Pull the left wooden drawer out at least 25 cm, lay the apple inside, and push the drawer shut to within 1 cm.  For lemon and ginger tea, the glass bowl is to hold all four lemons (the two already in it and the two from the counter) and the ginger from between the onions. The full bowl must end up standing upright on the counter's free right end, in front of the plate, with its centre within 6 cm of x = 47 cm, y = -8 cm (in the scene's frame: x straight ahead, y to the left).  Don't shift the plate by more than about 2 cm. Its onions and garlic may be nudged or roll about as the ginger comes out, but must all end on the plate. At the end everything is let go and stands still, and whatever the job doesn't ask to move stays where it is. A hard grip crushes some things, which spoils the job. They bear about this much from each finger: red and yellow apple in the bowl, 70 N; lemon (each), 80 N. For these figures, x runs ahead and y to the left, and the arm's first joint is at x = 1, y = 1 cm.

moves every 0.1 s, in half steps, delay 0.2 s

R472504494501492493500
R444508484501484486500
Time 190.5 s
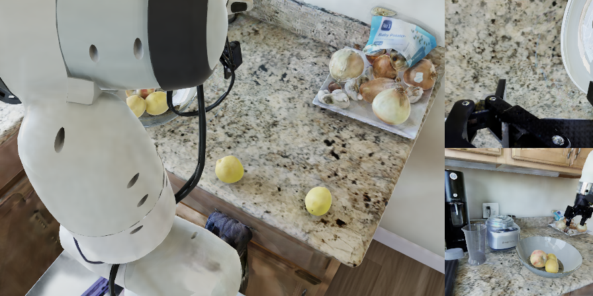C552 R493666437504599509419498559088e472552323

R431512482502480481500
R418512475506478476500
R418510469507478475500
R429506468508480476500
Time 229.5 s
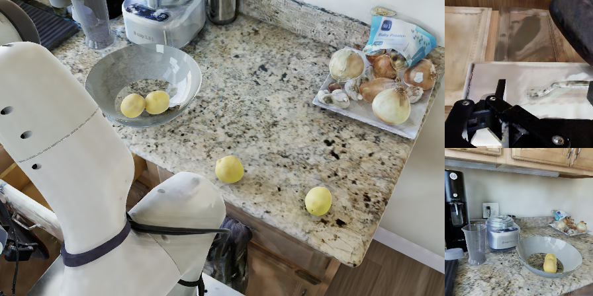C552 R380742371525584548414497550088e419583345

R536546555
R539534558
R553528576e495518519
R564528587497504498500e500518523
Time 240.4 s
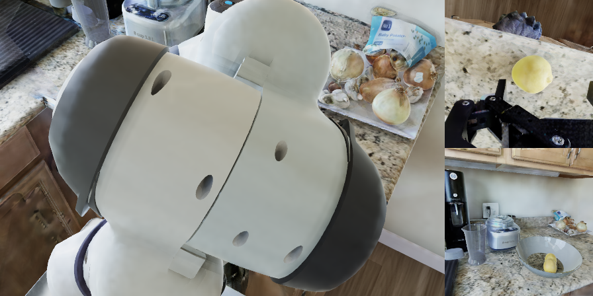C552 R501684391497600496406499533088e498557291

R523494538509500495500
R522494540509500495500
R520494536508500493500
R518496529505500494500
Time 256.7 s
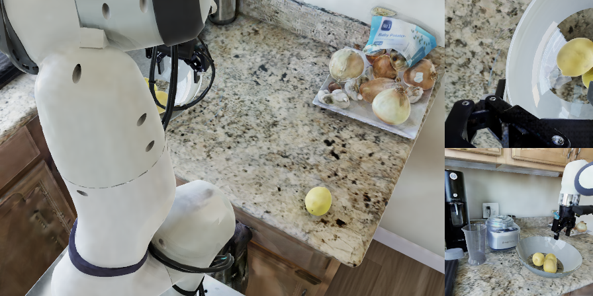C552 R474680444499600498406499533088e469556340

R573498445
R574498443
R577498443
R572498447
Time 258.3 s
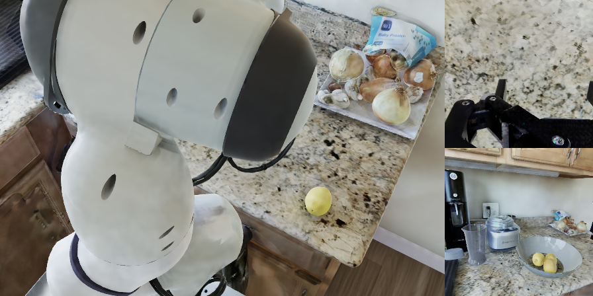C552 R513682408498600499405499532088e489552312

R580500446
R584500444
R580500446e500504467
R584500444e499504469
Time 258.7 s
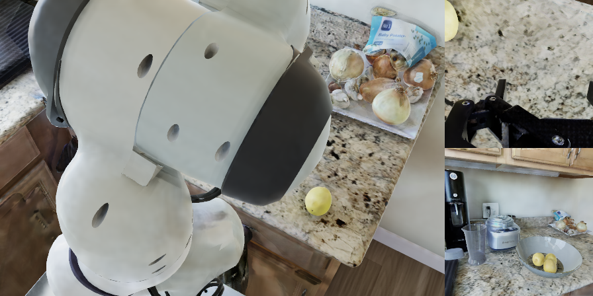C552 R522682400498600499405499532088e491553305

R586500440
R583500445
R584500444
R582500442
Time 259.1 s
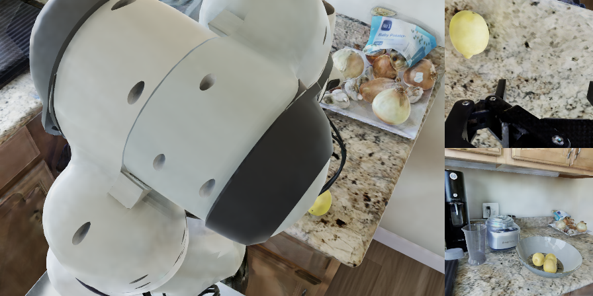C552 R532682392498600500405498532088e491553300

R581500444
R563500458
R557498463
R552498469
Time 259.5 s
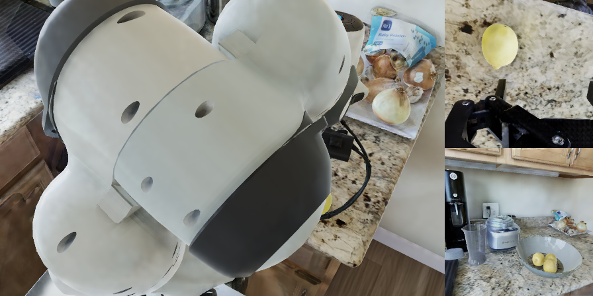C552 R541683384498600500405498532088e491554297

R552498469498502496500
R550498471496502495500
R549498472498502493500
R548496477498502493500
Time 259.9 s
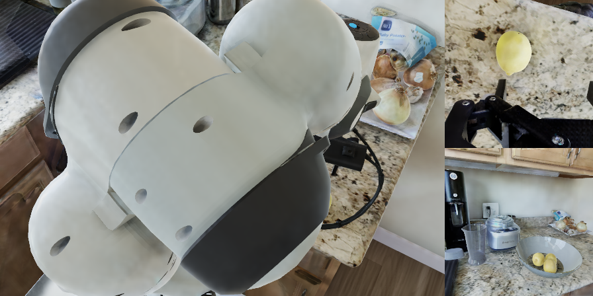C552 R545683380497600501405497532088e492554295

R547496478499502494500
R546496480499502494500
R547494481499504494500
R546494483499504494500
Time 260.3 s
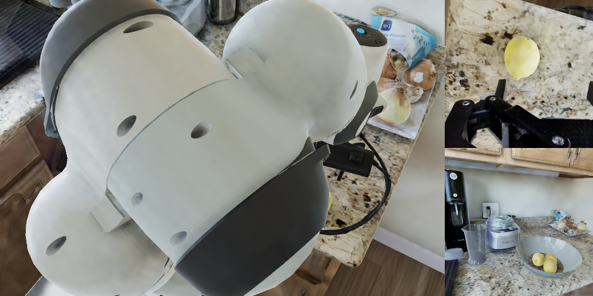C552 R547684378497600501405497532088e492554295

R543492487498502493500
R539492489498502493500
R536492493498502493500
R536494493498502493500
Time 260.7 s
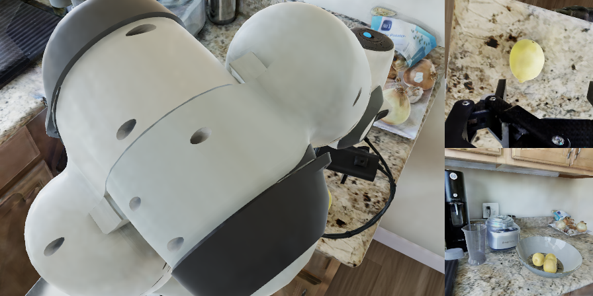C552 R549684376497600501405497532088e492555294

R536494493498502493500
R536494493498504493500
R531494493498504496500
R521498496
R511500499
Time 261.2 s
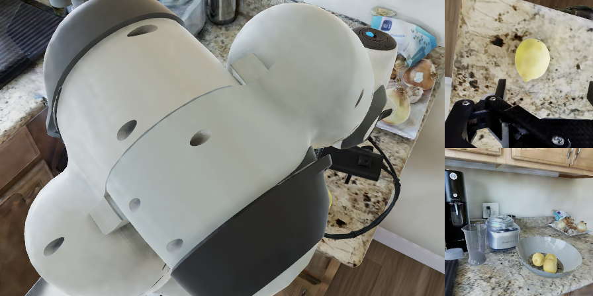C552 R551683375499600501405499532088e492555294

R503502500
hold
R499504502
R498502503
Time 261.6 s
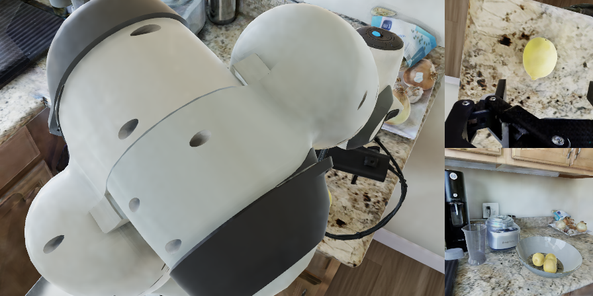C552 R554683375500600501406499533088e492555294

R498500503
R498500503
R496498502
hold
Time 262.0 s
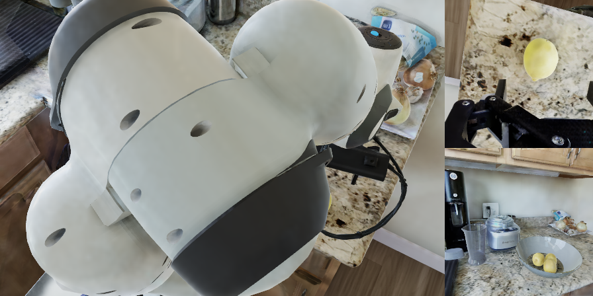C552 R554683375500600500405500532088e492554295

hold
hold
R494520498
R492540497
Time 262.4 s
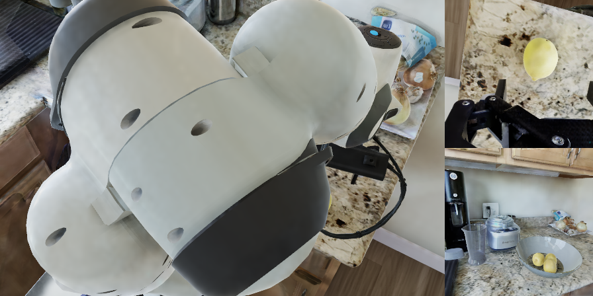C552 R554683375500600500406500533088e492554296

R491562495
R490576497
R491582498
R495582496
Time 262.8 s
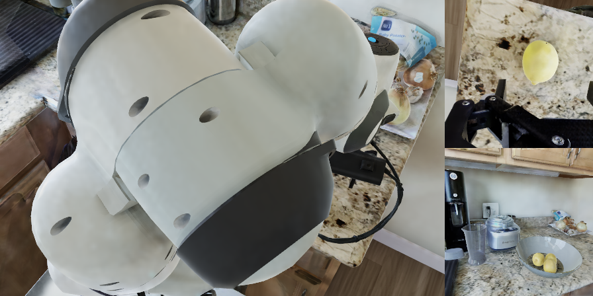C552 R552688375499600500406499534088e493554300

R501560496
R505554494500496497500
R506548495501496496500
R506548495502496497500
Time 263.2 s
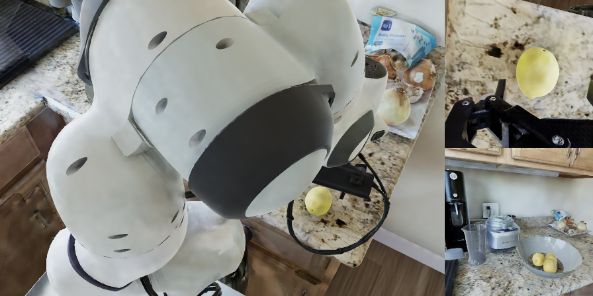C552 R551697375498600500406499535088e494553309

R508538493501494496500
R510534490499494494500
R513530490499494494500
R513528490499496494500
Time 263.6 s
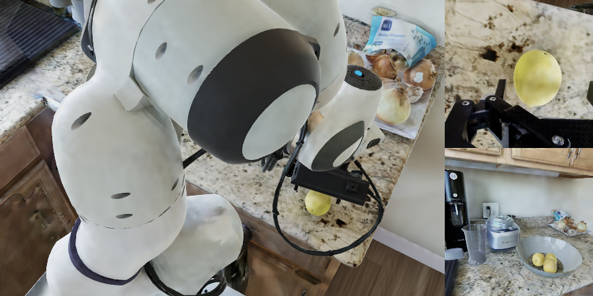C552 R550702376497600500406497535088e493553320

R515528487498496493500
R517528488496494492500
R517526488498494493500
R520522487498496493500e489512550
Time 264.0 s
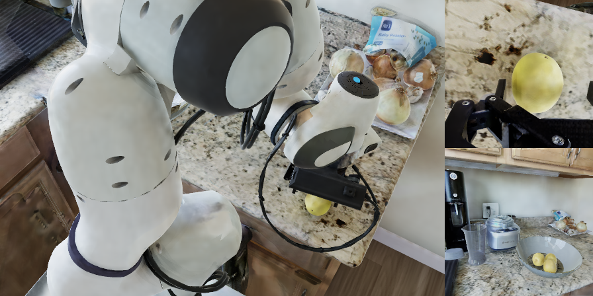C552 R549706376497600501406497535088e488554330

R521514486499496494500
R520508487501496496500
R516504489
R515502491
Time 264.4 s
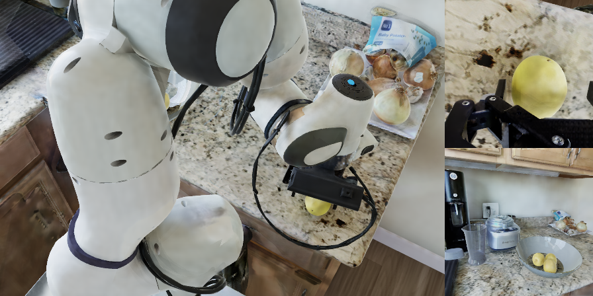C552 R550708375498600499406499534088e486556337

R513502493
R511502493
R505504494
R501504496
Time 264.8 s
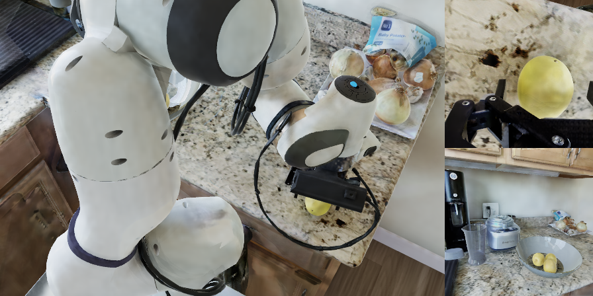C552 R551708375499600500406499533088e486556337

R498504496
R497502498
R497502498
hold
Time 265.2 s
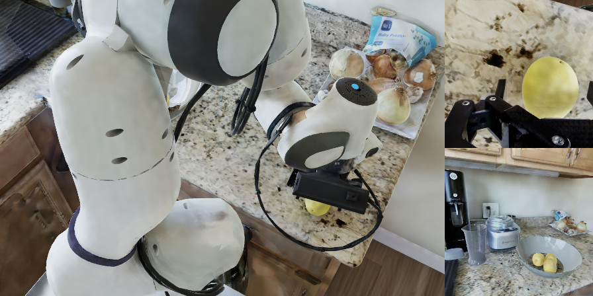C552 R552709374500600500405500533088e486556338

hold
hold
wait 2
R499498502500500500460
R499498502500500500460
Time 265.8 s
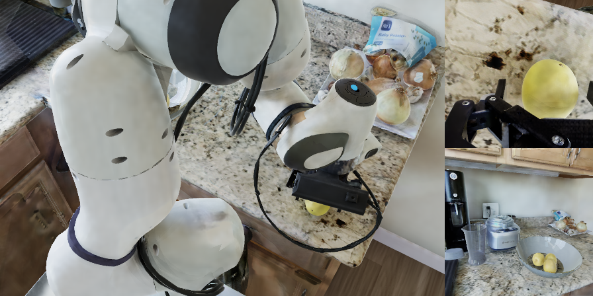C552 R552709374500600500405500533088e486556338

R499498502500500500460
R499498502500500500460
R499498502500500500460
R499498502500500500460
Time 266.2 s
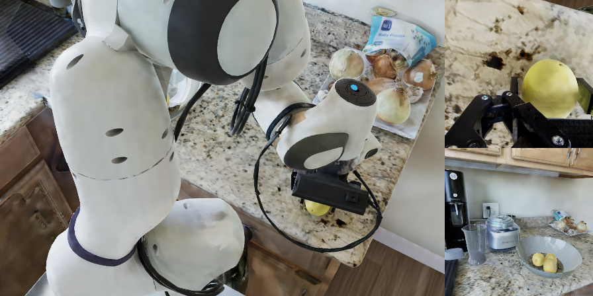C552 R552709374500600500405500533059e486556338

R499498502500500500460
R499500502500500500460
R499500502500502500460
hold
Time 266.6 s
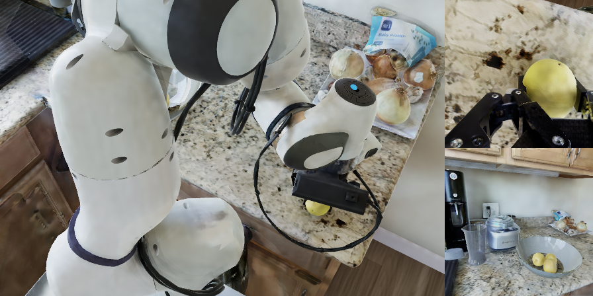C552 R552709374500600500405500532050e486556338

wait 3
R498458499
R500418500
R493380502e562480230
R485350503508502506490e551490198
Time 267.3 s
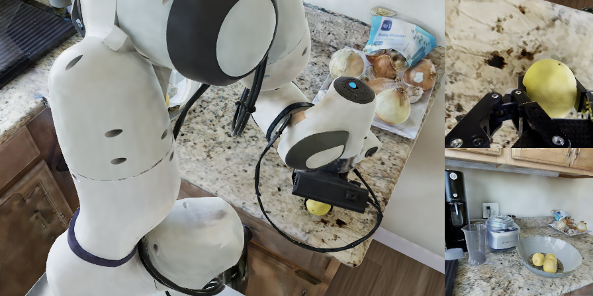C552 R553707374503600497405504532050e488555332

R473328509511504506490e530504197
R488346509515506504490e511512253
R485346516514506501490
R463386519509502502490
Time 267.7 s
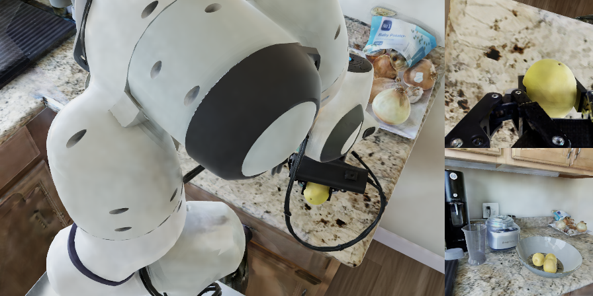C552 R549696375501600495405502530050e492553312

R439420524500496503490
R433446524496494502490
R426470524494492501490
R422486526493492499490
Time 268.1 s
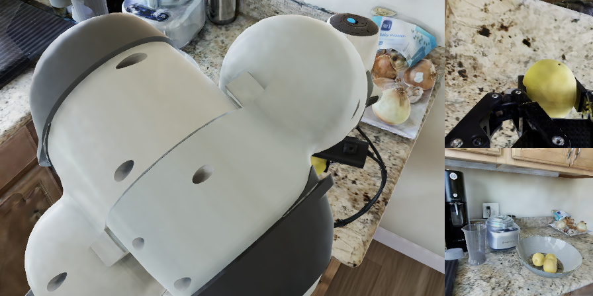C552 R543678382500600503405499530050e491556289

R422494526493492502490
R420496529493494502490
R417496532493494502490
R420496532495494504490
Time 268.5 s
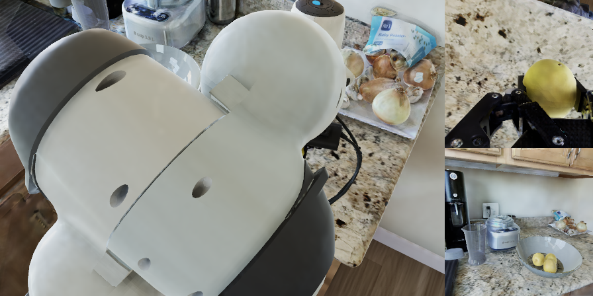C552 R533677387501600503403501526050e491556288

R419496533495494504490
R417498535495494504490
R423500534495496504490
R421502537495494504490
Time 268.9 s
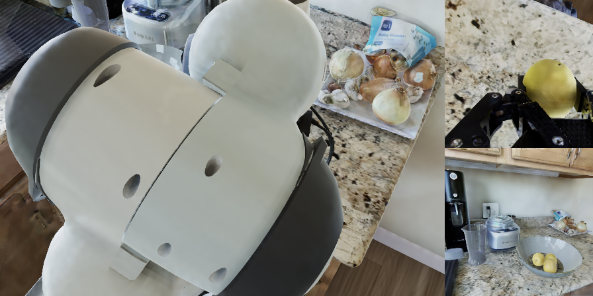C552 R521676393501600502402501522050e491556290

R419504539493494502490
R427506539493494502490
R426506544494496501490
R426506549494496501490
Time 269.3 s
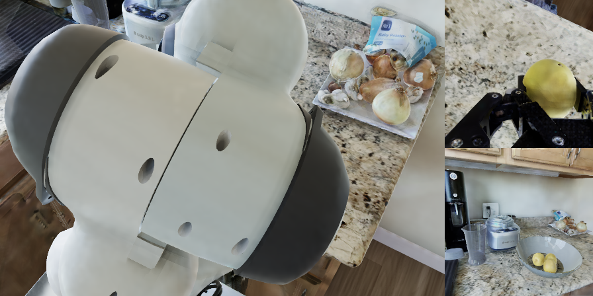C552 R508676399500600502402500517050e492555293

R432504549494496501490e472484569
R430504552493494499490e467484573
R428504553494494498490
R432506551494494498490
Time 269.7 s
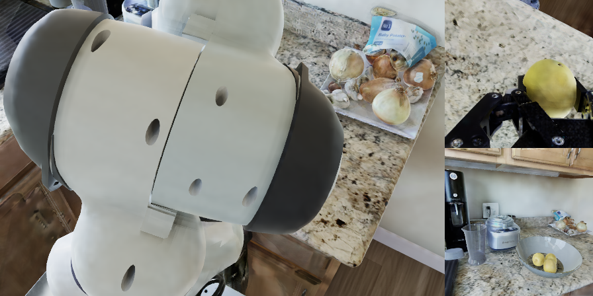C552 R496676405499600503401499514050e491554298

R427508552494494498490
R426508554493494499490
R427508552493494499490
R424510555493494499490
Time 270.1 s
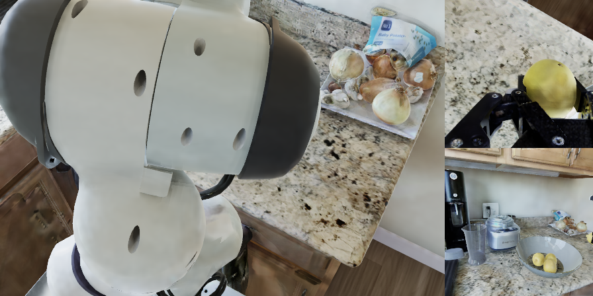C552 R485675412500600503400500510050e488552306

R422510556496494499490
R426510554496494499490
R423512554494494498490
R423512554493494499490
